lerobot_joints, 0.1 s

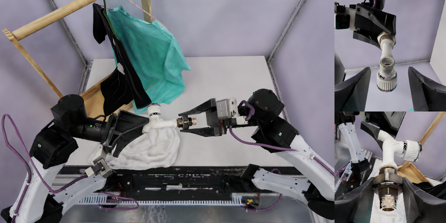R joints 50 53 71 -11 -46 -17, 87 -17 466, -12 99 8, 92 9 37, 40. L joints -34 45 80 -51 64 107, 71 94 470, -15 -98 -13, 6 12 -99, 56. Camera -164 7 970, 49 4 -87, 1 -100 -4
{"right_j1.pos": 49.7, "right_j2.pos": 53.5, "right_j3.pos": 71.0, "right_j4.pos": -11.2, "right_j5.pos": -46.4, "right_j6.pos": -17.2, "right_grip.pos": 47, "left_j1.pos": -33.9, "left_j2.pos": 45.0, "left_j3.pos": 79.7, "left_j4.pos": -50.9, "left_j5.pos": 64.0, "left_j6.pos": 107.3, "left_grip.pos": 65}

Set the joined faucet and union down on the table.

{"right_j1.pos": 41.0, "right_j2.pos": 49.5, "right_j3.pos": 68.1, "right_j4.pos": -11.1, "right_j5.pos": -57.3, "right_j6.pos": -14.5, "right_grip.pos": 32, "left_j1.pos": -27.1, "left_j2.pos": 44.4, "left_j3.pos": 80.5, "left_j4.pos": -54.7, "left_j5.pos": 72.5, "left_j6.pos": 102.5, "left_grip.pos": 65}
